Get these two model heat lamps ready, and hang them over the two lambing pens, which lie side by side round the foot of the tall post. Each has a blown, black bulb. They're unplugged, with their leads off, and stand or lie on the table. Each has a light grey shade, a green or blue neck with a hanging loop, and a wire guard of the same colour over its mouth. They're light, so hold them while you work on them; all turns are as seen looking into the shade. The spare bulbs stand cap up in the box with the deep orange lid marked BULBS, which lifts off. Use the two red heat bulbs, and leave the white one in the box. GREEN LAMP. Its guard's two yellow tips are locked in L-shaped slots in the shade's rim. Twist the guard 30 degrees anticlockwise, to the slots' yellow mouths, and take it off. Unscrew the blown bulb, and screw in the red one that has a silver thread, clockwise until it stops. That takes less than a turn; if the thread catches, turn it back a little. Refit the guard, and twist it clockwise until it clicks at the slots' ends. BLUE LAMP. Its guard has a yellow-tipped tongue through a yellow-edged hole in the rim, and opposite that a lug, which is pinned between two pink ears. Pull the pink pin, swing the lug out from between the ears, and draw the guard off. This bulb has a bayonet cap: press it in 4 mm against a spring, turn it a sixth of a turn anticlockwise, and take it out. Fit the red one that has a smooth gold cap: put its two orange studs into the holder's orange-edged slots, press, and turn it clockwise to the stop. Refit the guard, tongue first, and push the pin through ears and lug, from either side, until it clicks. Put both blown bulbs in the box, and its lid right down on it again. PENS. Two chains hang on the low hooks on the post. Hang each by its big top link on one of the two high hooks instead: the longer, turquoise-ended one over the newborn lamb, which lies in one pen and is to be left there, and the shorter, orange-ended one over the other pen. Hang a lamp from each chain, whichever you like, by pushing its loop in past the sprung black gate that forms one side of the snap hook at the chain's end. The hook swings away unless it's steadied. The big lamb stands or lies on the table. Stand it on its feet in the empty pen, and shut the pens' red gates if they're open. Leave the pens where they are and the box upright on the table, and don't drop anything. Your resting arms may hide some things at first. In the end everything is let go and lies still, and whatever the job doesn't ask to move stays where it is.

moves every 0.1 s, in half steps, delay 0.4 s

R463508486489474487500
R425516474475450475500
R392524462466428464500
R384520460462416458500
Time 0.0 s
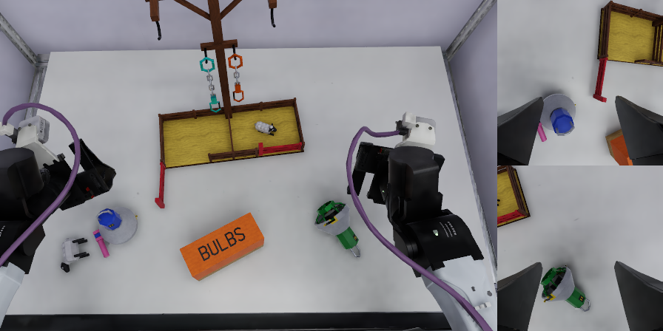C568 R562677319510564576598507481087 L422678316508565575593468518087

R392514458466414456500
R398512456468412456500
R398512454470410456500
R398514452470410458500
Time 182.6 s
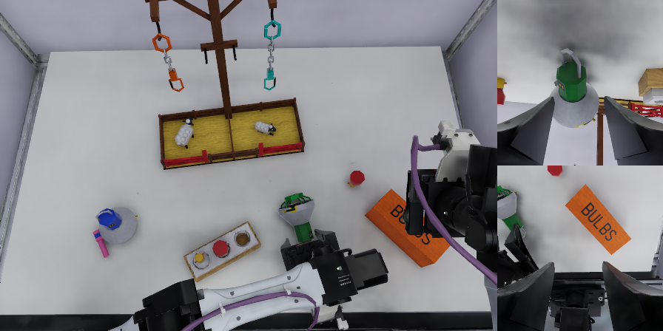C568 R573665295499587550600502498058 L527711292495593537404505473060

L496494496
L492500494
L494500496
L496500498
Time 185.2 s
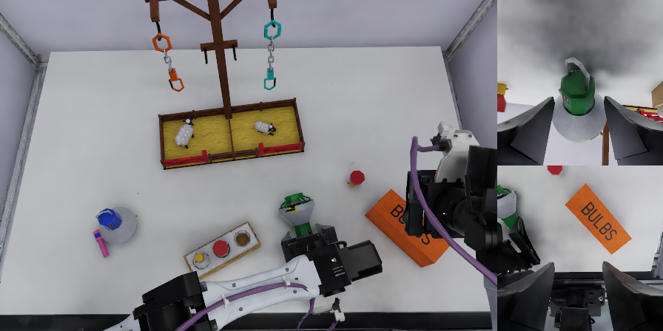C568 R573665295499587549600502498058 L528716296498593538403508475060

L496520504
L498516502
L498514500
L496514500
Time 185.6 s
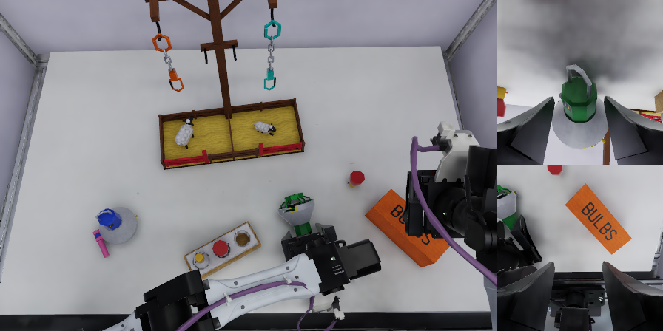C568 R573665295499587549600502498058 L528718297498593538403508475060

L496514500
L496512500
L498508500
L498504502
hold
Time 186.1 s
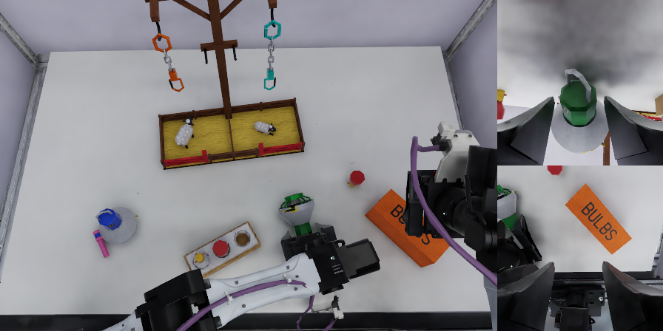C568 R573665295499587549600502498058 L528719297498593538403508475060

hold
hold
hold
hold
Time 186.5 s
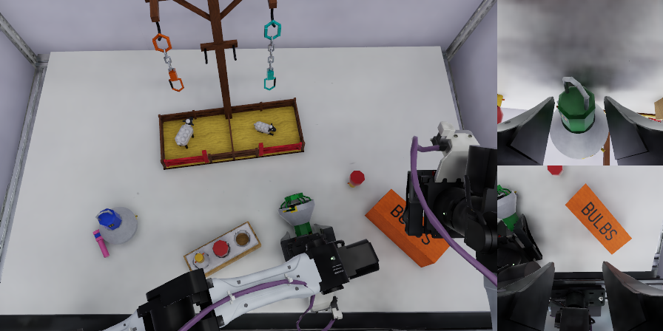C568 R573665295499587549600502498058 L528721297497593537403507475060

L502496498500500500460
L502498500500500500460
L502498500500500500460
L502498500500500500465
L502496500500500500465
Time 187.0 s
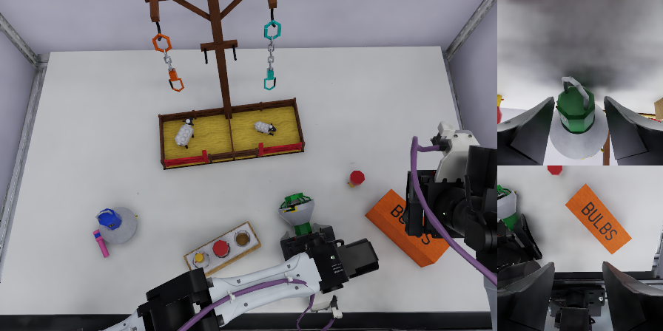C568 R573665295499587549600502498058 L528721297497593537403507475055

L502498500500500500465
L502496500
hold
hold
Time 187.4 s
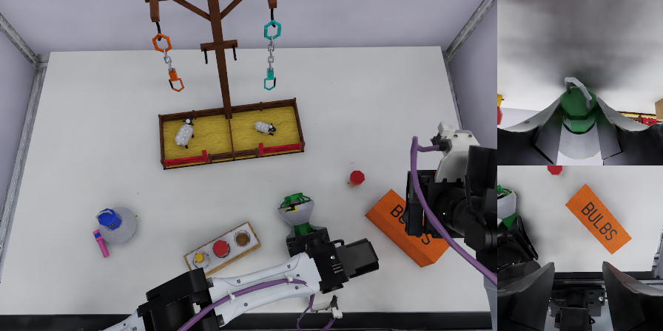C568 R573665295499587549600502498058 L528721297497593537403507475036

hold
hold
hold
hold
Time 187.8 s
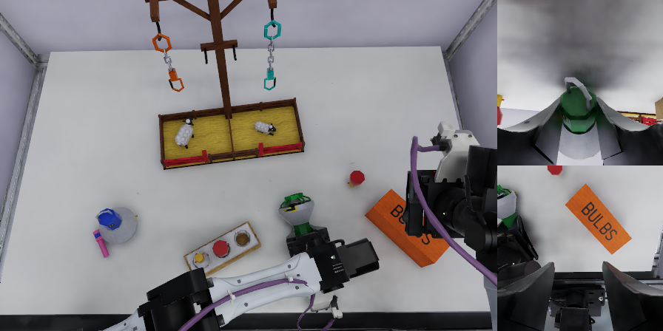C568 R573665295499587549600502498058 L528721297497593537403506475036

L496450500500498498490
L492402502500496498490
L451382509494474492490
L411376519489454485490
L362390525483434481490
L340394529479422479490
L339406521477412475490
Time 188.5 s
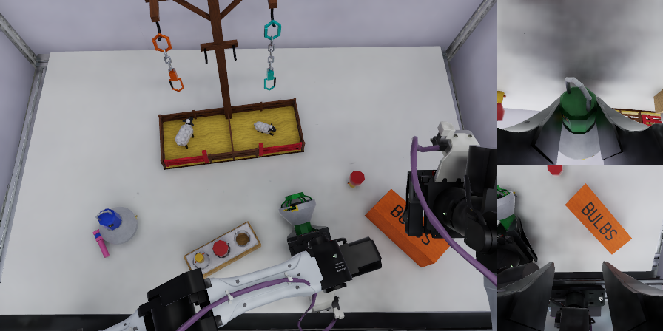C568 R573665295499587549600502498058 L528717297497593536403506475036

L347420510475406475490
L354438494471402476490
L357446486469398476490
L367450479467396478490
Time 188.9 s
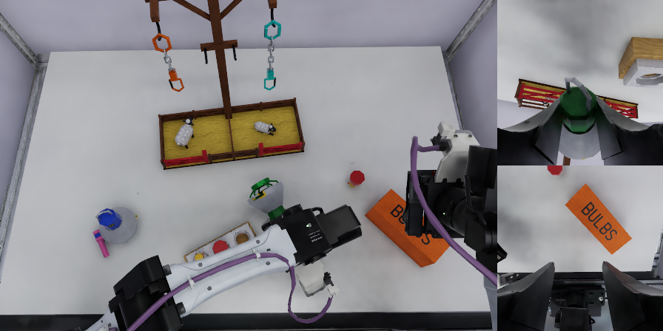C568 R573665295499587549600502498058 L511703303494596526415509447036

L375450473467394480490
L390452468467394482490
L400456461465394484490
R478464501502496502500 L412460455461394486490
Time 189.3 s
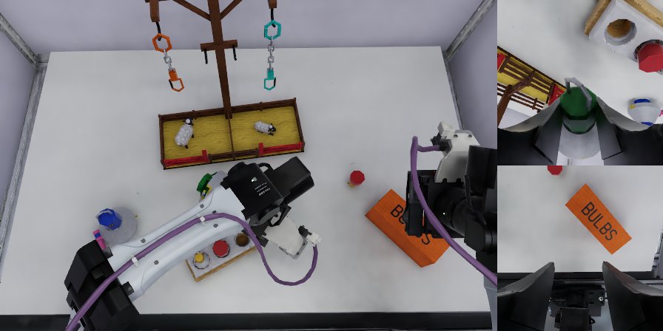C568 R573665295499587549600502498058 L489695306496599511451508413036

R456428500504492504500 L424460452461394486490
R416416499507484510500 L438462453459394488490
R388428496509482515500 L452458453459394488490
R373464485503482518500 L466458454458394490490
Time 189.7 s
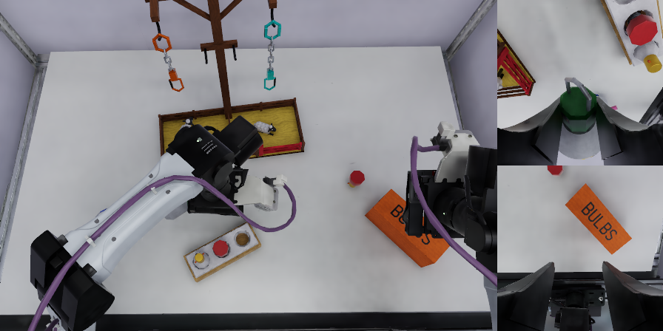C568 R573665295499587549600502498058 L472690307502600497501497400036

R369480485501486520500 L480458457458394490490
R372480493503488522500 L494462462456396492490
R370478501505490522500 L504466464452396491490
R367480511507490526500 L514470469448394491490
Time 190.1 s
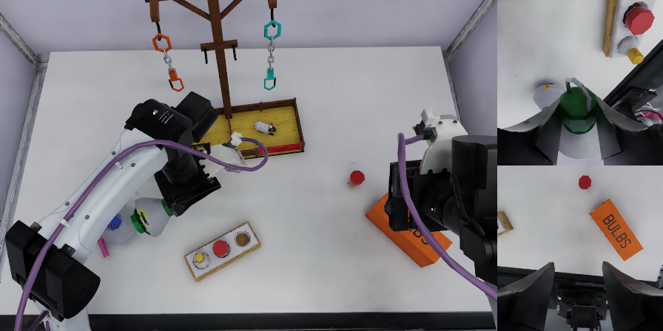C568 R559653296488583555599507510058 L461689304511598482550479416036

R361482515508488528500 L519478473444394491490
R359488516508486530500 L529488476440396493490
R355492516506484530500 L537496478434396492490
R353508516502482532500 L547504489432398492490
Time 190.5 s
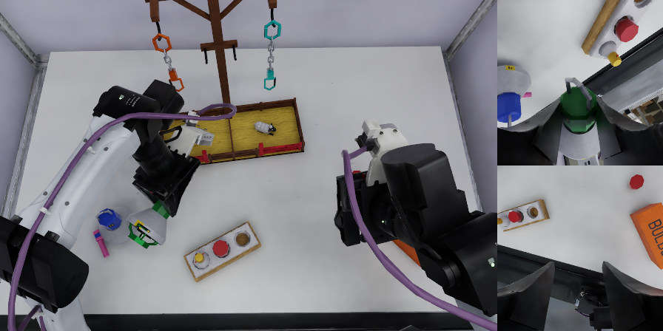C568 R540653292475582551596516522058 L458686303523594476579468448036

R351522514498482532500 L554508499432396490490
R369550513496482528500 L562518507430398490490
R385568512499484526500 L567526514428398490490
R407574525501490520500 L577530520427400488490
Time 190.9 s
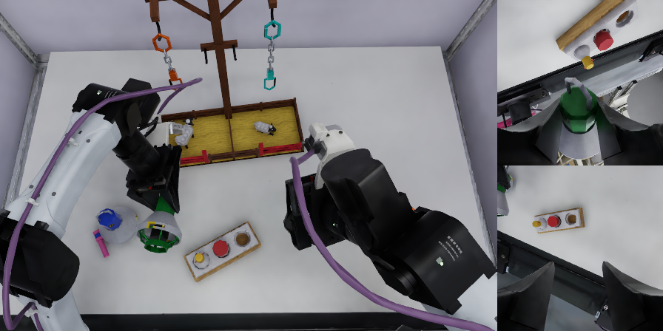C568 R517652292458576549590529533058 L460685302539587470592461506036

R416566538505496514500 L583534525427402486490
R436532537507498512500 L567520520445426487490
R454508528507498510500 L547504515463452486490
R473492515507498510500 L532488510479474487490
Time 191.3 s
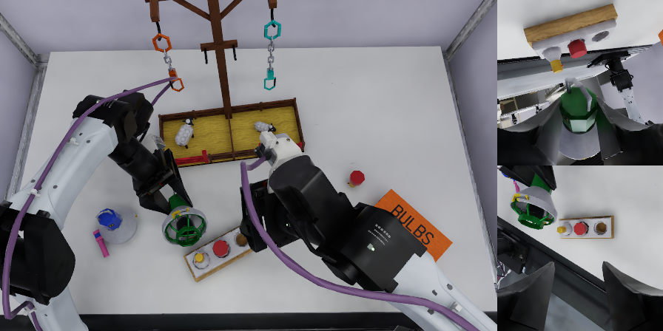C568 R500663292447574541584538539058 L466689303553579469577470556036

R482488507506498508500 L524484501485486487490
R486492505504498504500 L519486491487492487490
R490496501 L517488489489494487490
R492498500 L513490489491496489490
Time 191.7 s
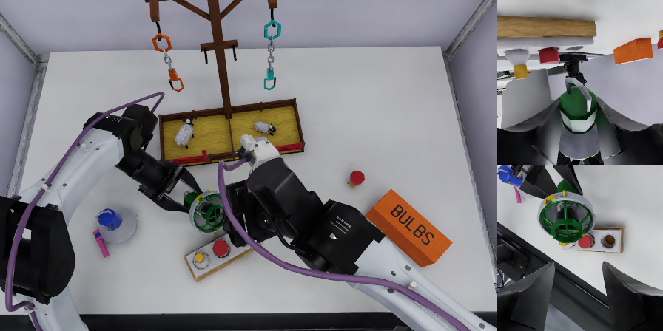C568 R493670296444572541582541540058 L473694307564572473553485584036

R494498500 L509492488492498492490
R496500500 L506490492496500494490
L504494494
L502496496
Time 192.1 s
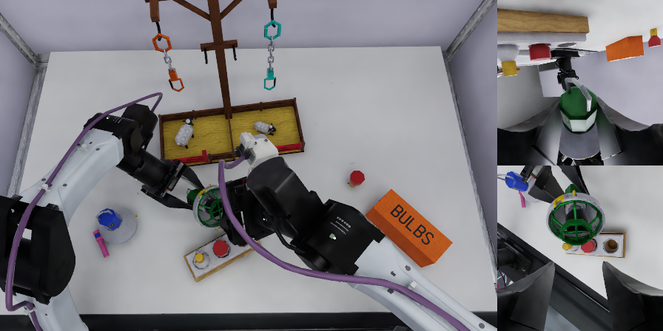C568 R492669297443570542581542540058 L474694308566570474549486586036

hold
hold
hold
hold
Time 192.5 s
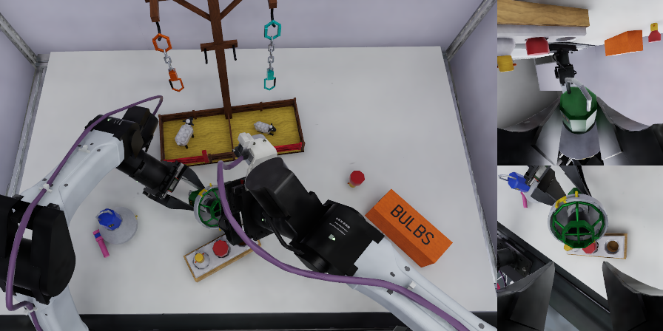C568 R491669296442570542581542541058 L475693307570566472547488587036

hold
R489508511
R481518519502498500500
R475522525
R475518523506498500500
R479510519506498502500
R483504517506498502500
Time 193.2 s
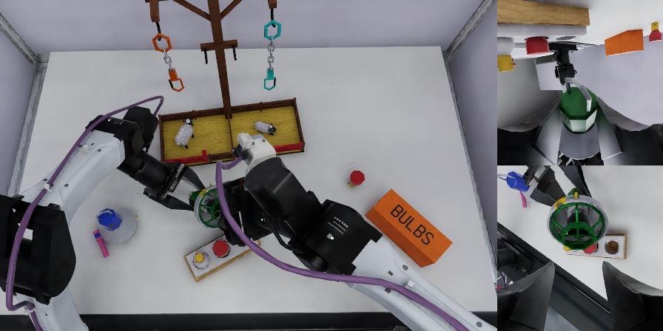C568 R491670297442570542581542541058 L476693307570566472547488587036

R485506515506498502500
R487510513
R487510513
R489510511
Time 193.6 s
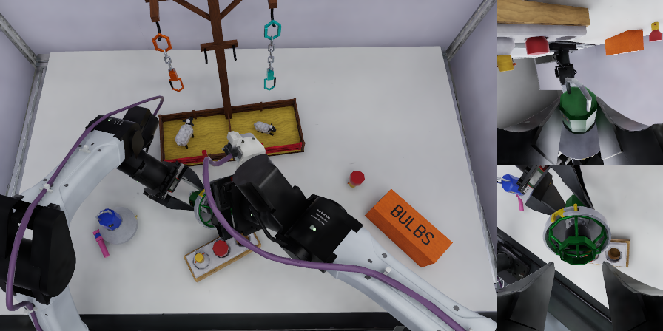C568 R487674299442570541581542541058 L476693307570566472547488587036

R494510508
R498508506
R500504502
hold
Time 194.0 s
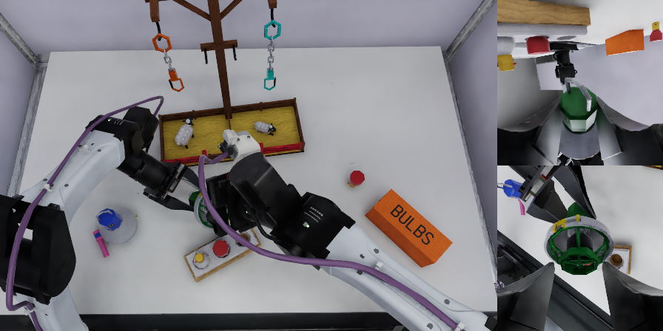C568 R485675301442569542580542542058 L476693307570566471547488587036

R502504500
R502504500
R502504500
R502506500
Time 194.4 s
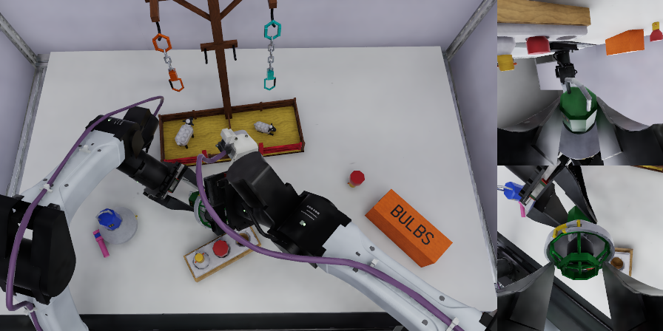C568 R484675302441569542580542542058 L475693307570566471547488587036

R502506500
R504504500
hold
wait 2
R502500500500500500460
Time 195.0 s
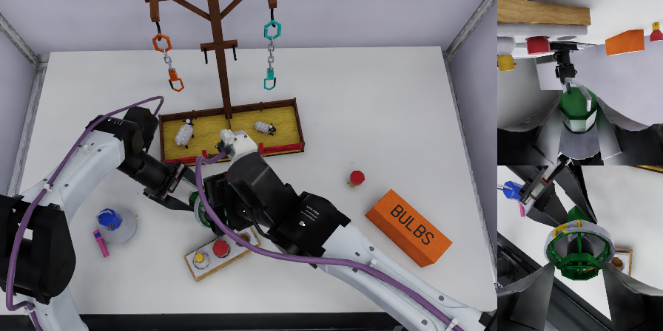C568 R484676302441569542580542543058 L475693307569566471547488587036

R502500502500502500460
R502500502500502500460
R500500502500502500460
R500498502500500500460
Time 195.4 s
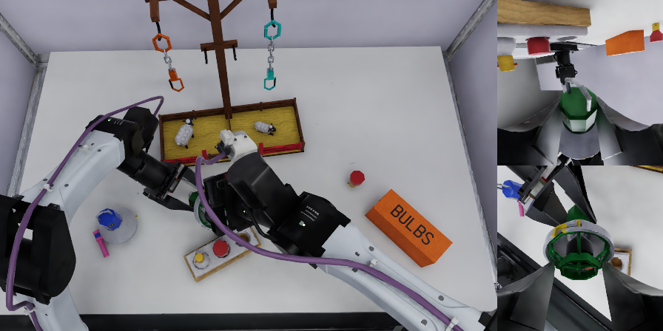C568 R484676302441569542580542543052 L475693307569566472547488587036

R500498502500500500460
hold
hold
hold
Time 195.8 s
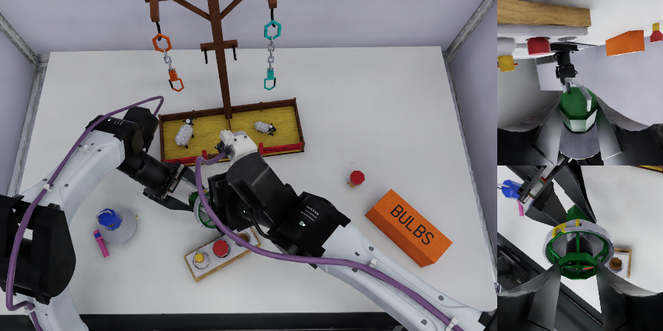C568 R484676302441569542580542543042 L475693307569566472547488587036

hold
R500498500513486491490
R500498500525470481490
R500498500538456472490
R500498500544450466490
R498496500546446464490
R498496500548444463490
R500496498536458472490
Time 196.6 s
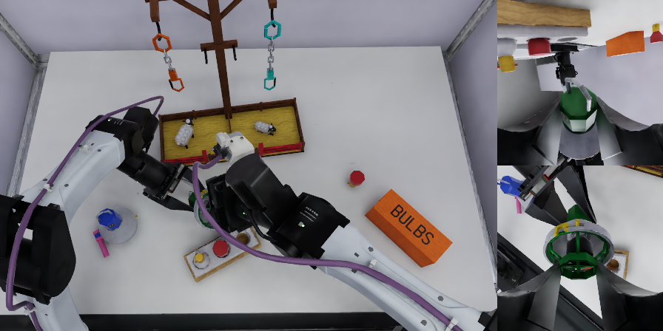C568 R484676302441569542578536550042 L475693307569567472548488587036

R500498498521474481490
R502496500511486491490
R502496500504494494490
R512486495
